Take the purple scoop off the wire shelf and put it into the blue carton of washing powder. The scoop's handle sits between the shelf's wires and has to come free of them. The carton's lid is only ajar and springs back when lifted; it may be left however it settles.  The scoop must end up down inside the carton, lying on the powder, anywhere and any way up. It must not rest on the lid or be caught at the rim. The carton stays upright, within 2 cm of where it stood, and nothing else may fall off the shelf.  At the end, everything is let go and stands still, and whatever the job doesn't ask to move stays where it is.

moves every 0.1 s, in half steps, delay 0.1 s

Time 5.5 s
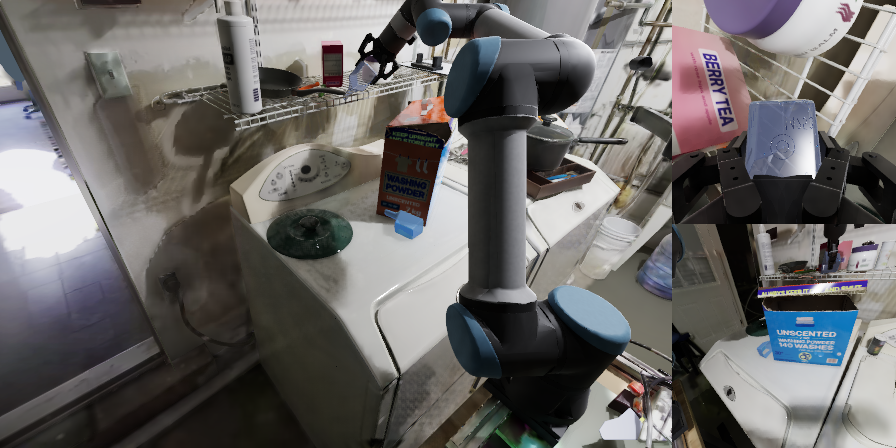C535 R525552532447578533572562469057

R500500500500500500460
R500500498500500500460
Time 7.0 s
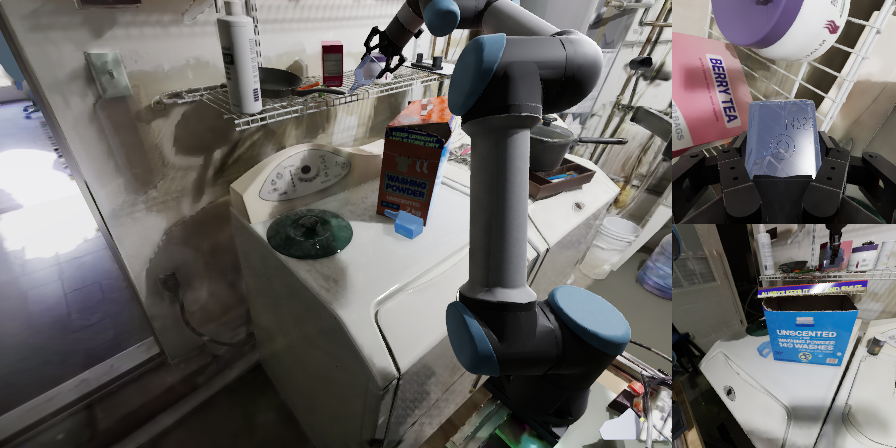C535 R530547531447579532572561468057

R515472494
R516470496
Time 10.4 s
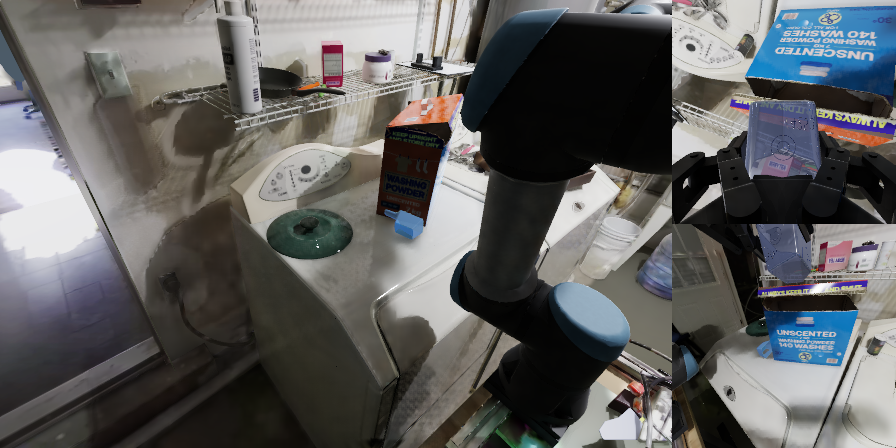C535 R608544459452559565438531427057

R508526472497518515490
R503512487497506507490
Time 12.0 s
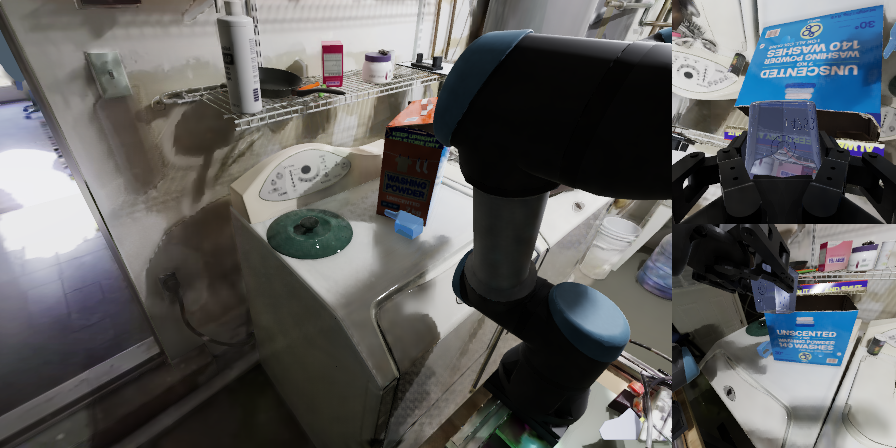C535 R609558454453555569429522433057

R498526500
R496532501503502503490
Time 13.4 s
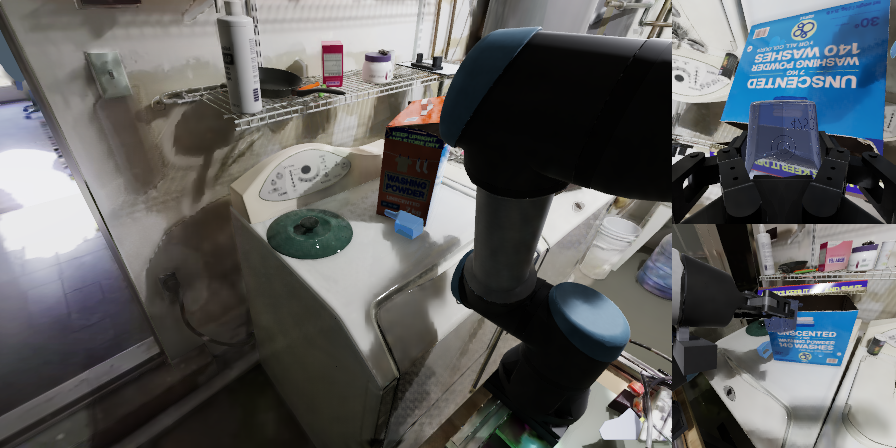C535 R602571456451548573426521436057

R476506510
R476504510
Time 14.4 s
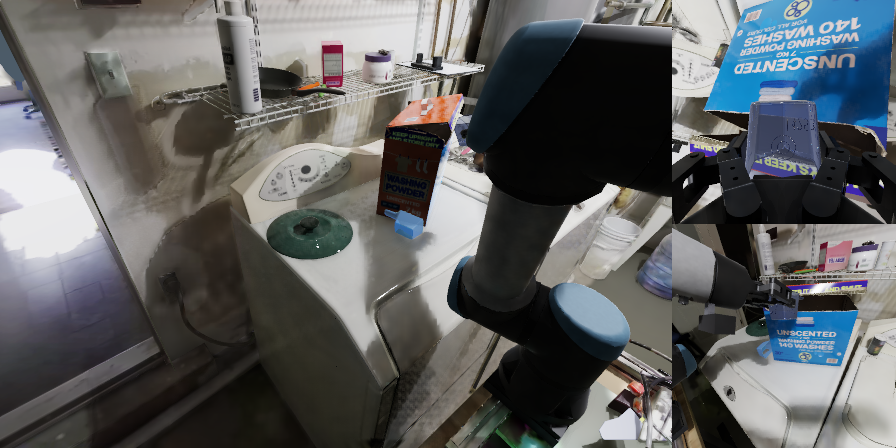C535 R590570461455549575424523439057

R479482509501504494490
R476480512498504492490
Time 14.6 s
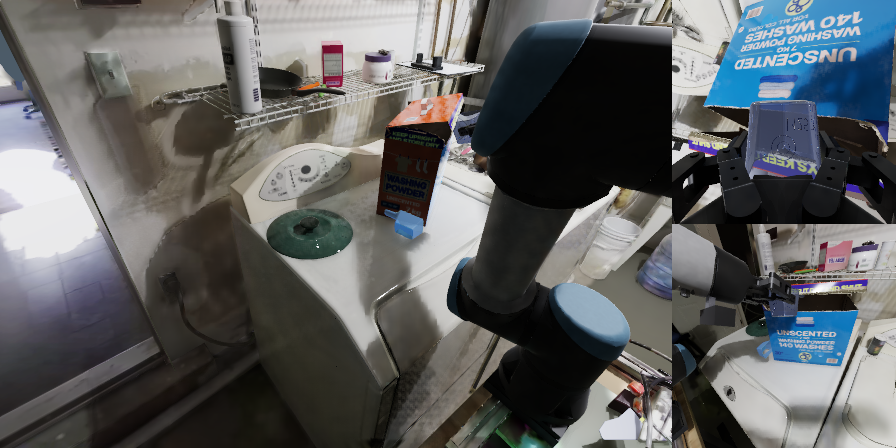C535 R589568461457550575424525440057

R480482511499504494490
R480484511498504490490
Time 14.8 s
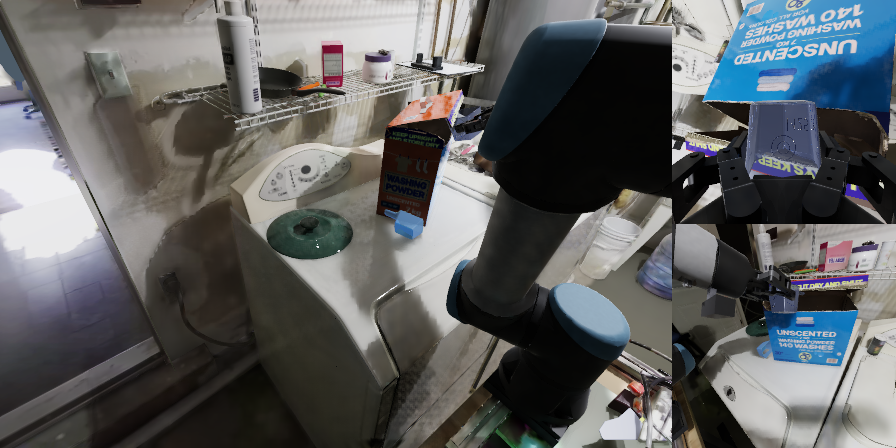C535 R587567462459551575424526441057

R478484511499504488490
R475484514499504486490
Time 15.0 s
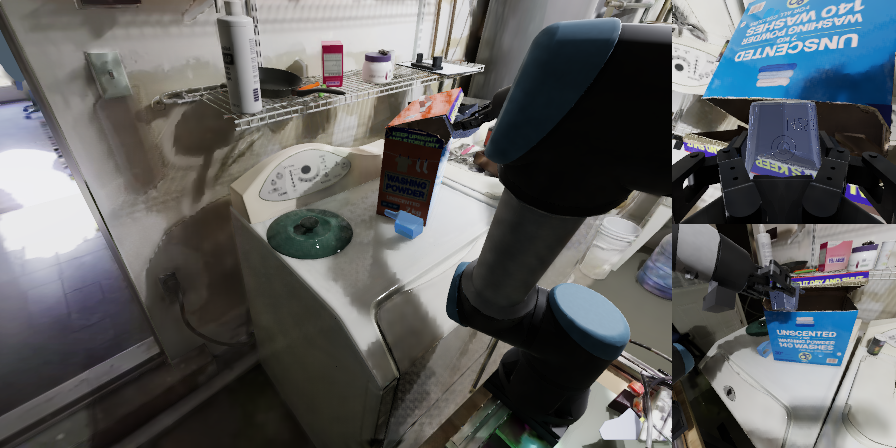C535 R585565463462553576424528442057

R478486511500504490490
R478486511497504488490
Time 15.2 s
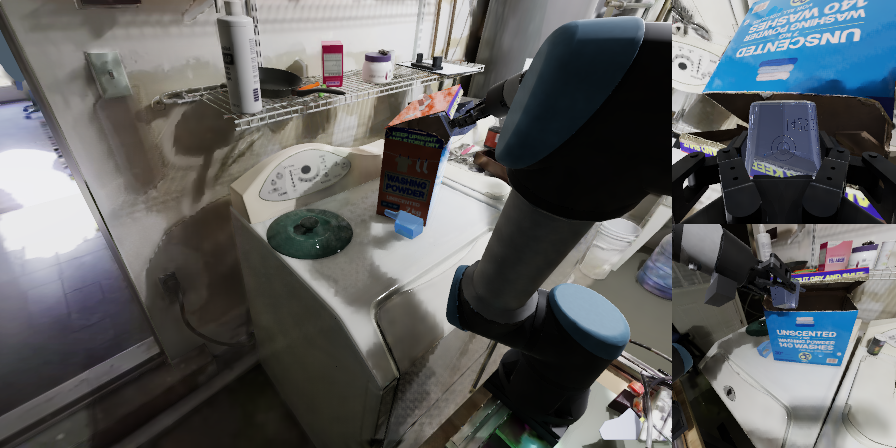C535 R583564464465555576424531443057

R476488512496504484490
R473486515496504482490
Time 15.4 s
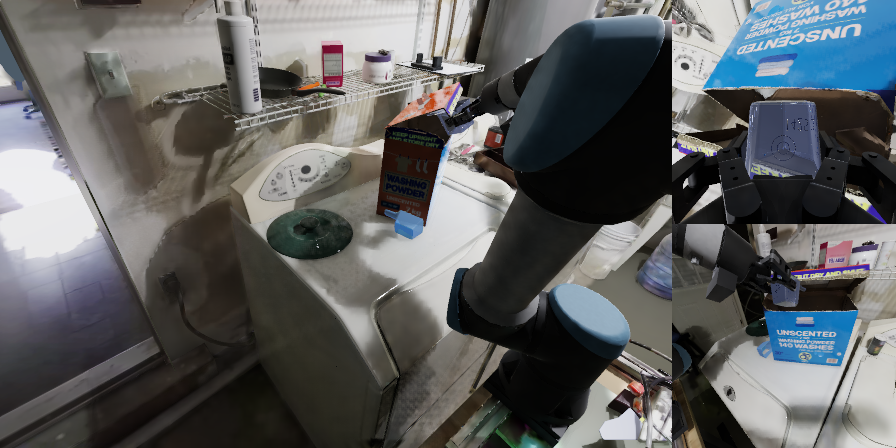C535 R581563465468557576425533443057

R478490511497502486490
R478490513497502486490
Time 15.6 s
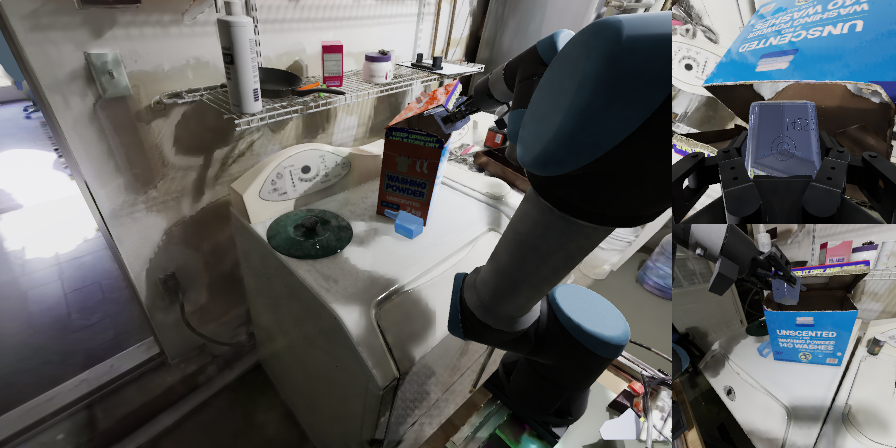C535 R578562466472560575426536444057

R477494516496502482490
R472494519494502481490
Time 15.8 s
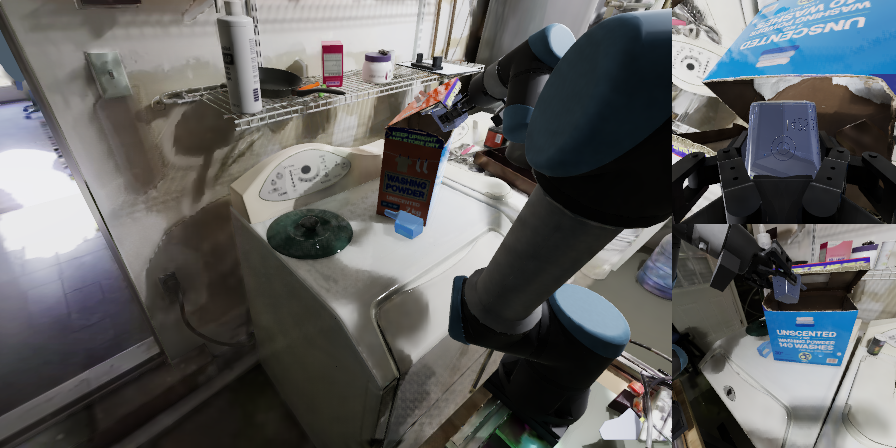C535 R577562467475562575427539444057

R475494516494502483490
R477494518494502483490
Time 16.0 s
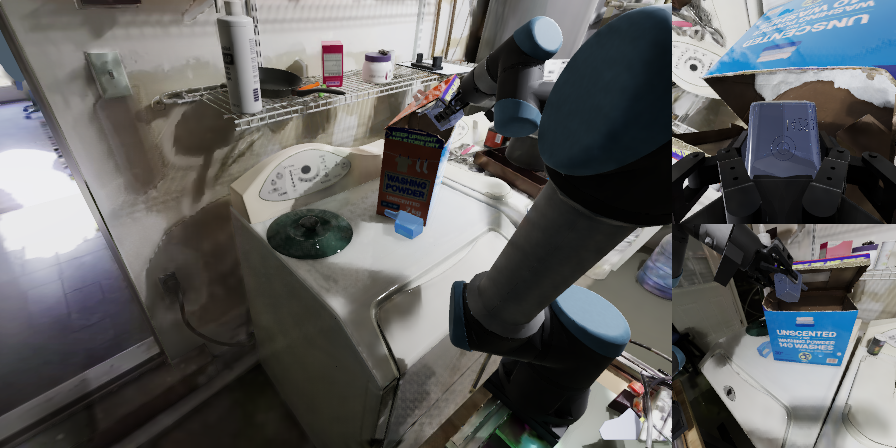C535 R574561469480565574429542443057

R478496519494502481490
R476498522493502479490
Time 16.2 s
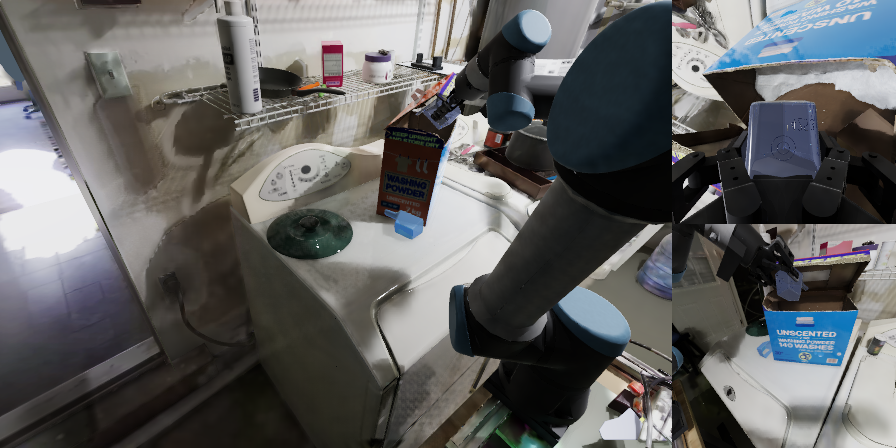C535 R572561470484567573431545443057

R481498517494500485490
R486500520494500485490
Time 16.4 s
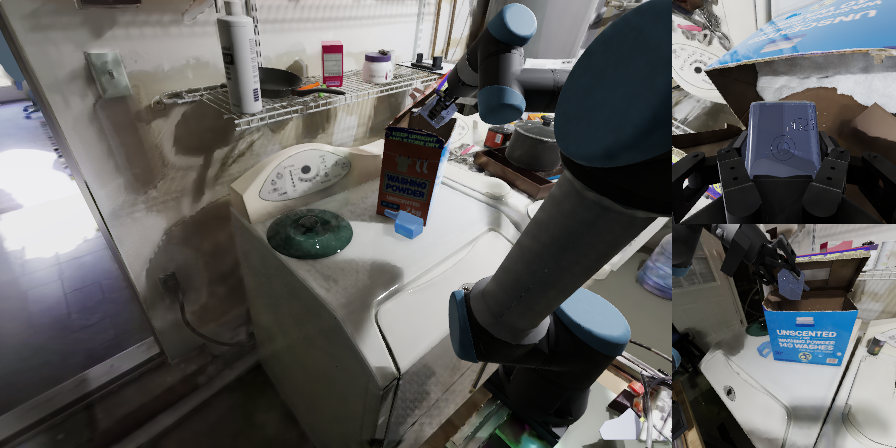C535 R570561472489569571434548442057

R489502523494500485490
R491506531494502485490
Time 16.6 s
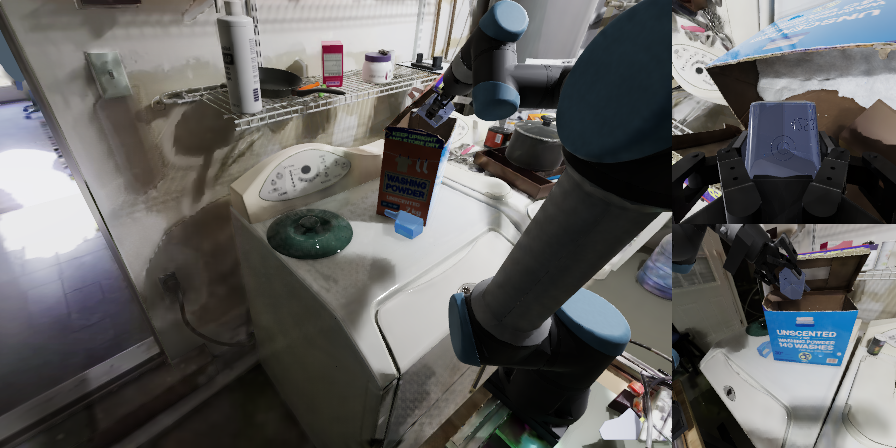C535 R569561474492571570436550441057

R495510532497502486490
R498508527498500490490
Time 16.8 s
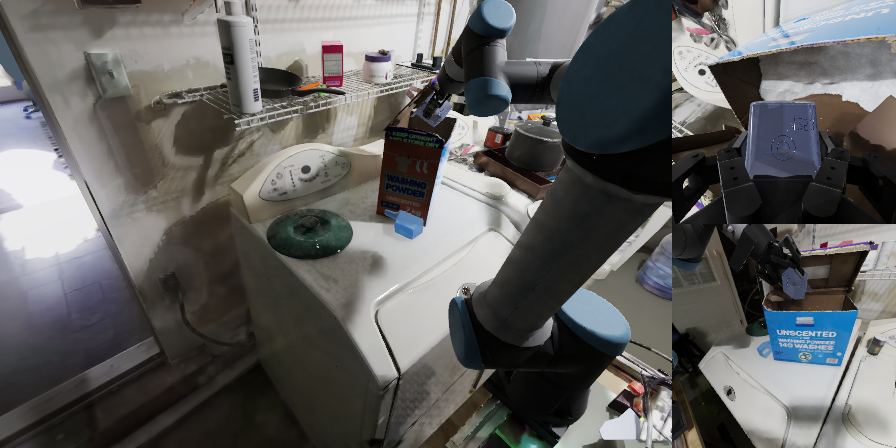C535 R569561476496572569438552441057

R498508525498500490490
R498510527496500491490
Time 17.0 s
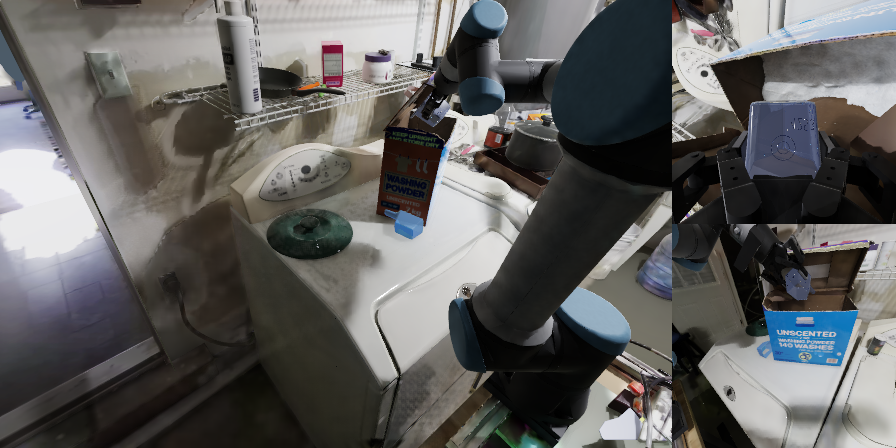C535 R569562479498573568440554441057

R498510527496500491490
R500512527498500490490
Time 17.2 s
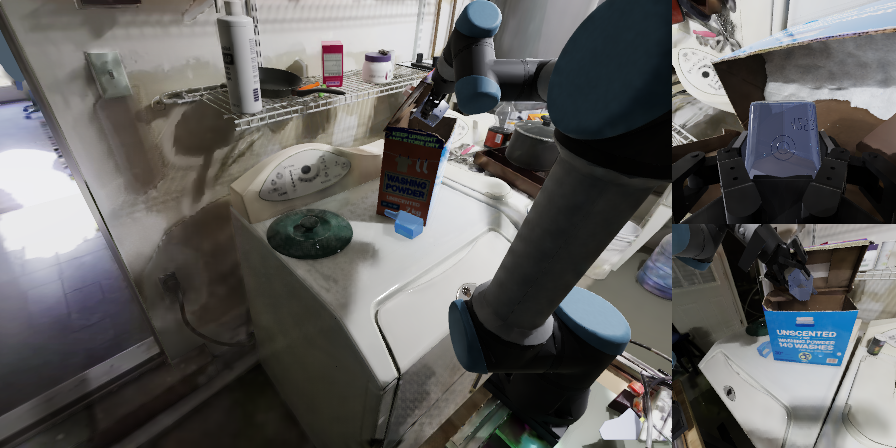C535 R569563481500574567441555440057

R502512526498500490490
R501512522498500492490
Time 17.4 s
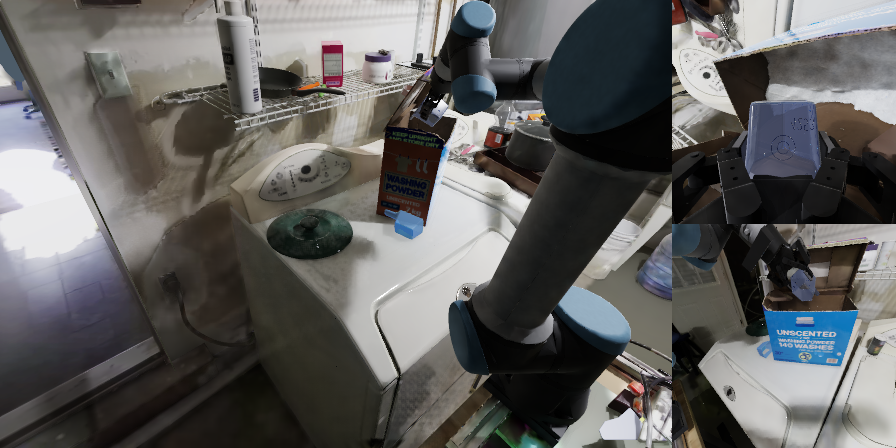C535 R569564483503574567443556440057

R501510522498500492490
R501514522500502490490
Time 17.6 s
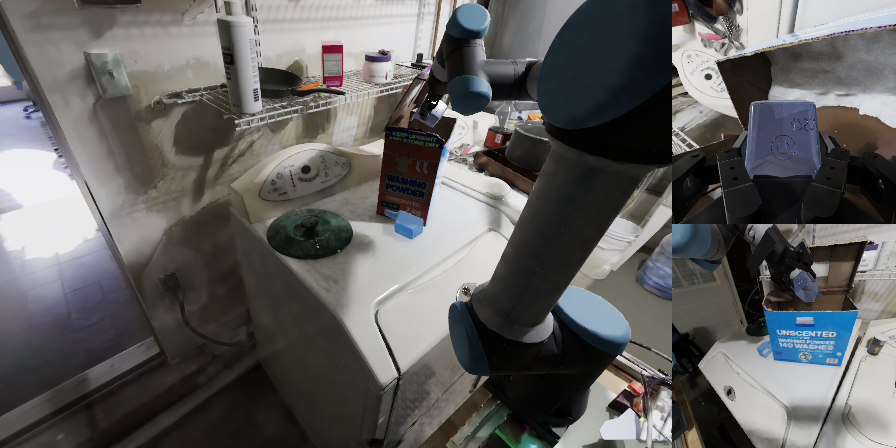C535 R569565485505575566444557440057

R503512522500502490490
R503514522498500492490
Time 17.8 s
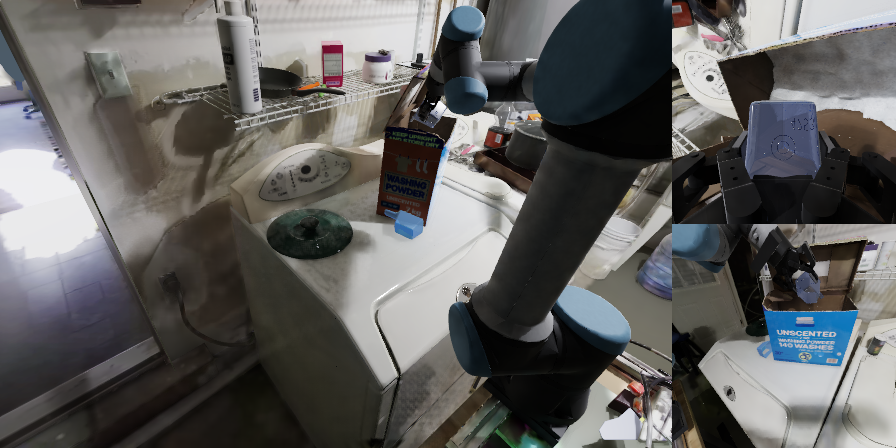C535 R569566487507575566446559440057

R503514524498500492490
R503514522498500492490
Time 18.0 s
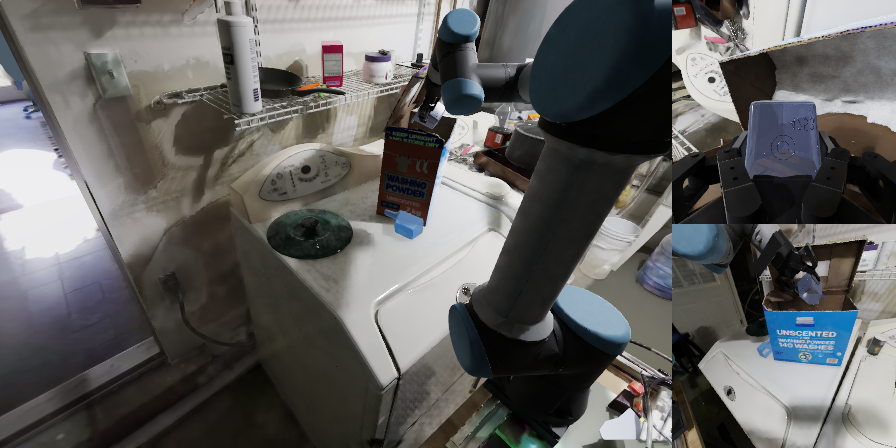C535 R570568489509575566447559440057

R502510518499500494490
R502510516
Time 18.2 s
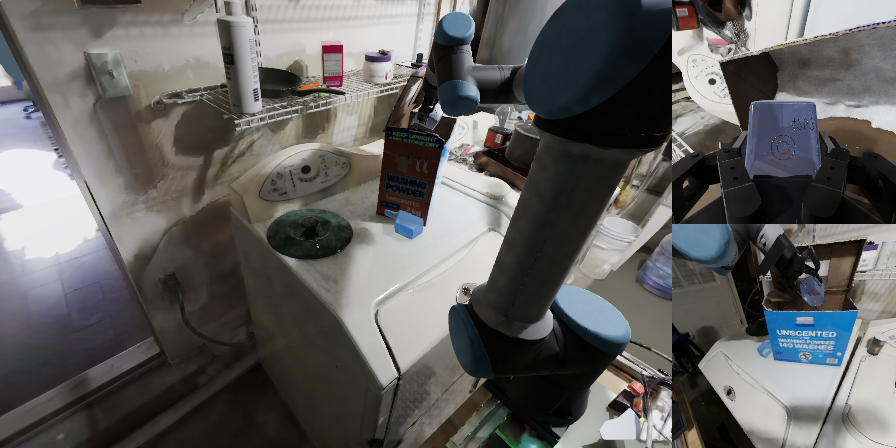C535 R570569491511575565448560439057

R503512520499500496490
R505514521499500496490
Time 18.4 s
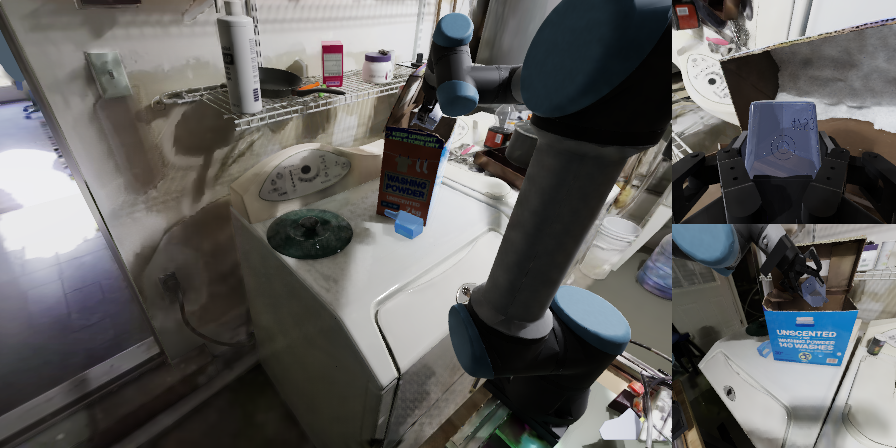C535 R570570492512575565449561439057

R505514523497500495490
R505514521
